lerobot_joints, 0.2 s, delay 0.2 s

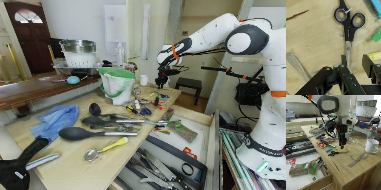R joints -5 29 -34 -99 19 128 -9, 561 -385 65, 6 -5 -100, 61 79 0, 34. Camera 473 542 440, 22 -87 -44, -96 -27 5
{"j1.pos": -5.3, "j2.pos": 28.8, "j3.pos": -33.7, "j4.pos": -98.9, "j5.pos": 18.9, "j6.pos": 127.6, "j7.pos": -9.0, "grip.pos": 38}

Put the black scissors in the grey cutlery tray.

{"j1.pos": -5.8, "j2.pos": 30.5, "j3.pos": -33.0, "j4.pos": -99.8, "j5.pos": 20.2, "j6.pos": 129.8, "j7.pos": -9.4, "grip.pos": 38}
